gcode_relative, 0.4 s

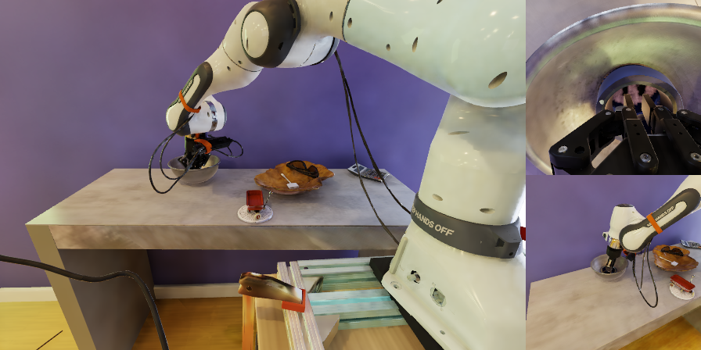R 644 498 23, 18 14 -97, -68 73 -1, 17. Camera -288 311 387, 92 -8 -37, -9 -100 0

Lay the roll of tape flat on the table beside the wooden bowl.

G91 G1 X0.4 Y-0.1 Z-0.2 A0.0 B0.0 C0.0 S15.9
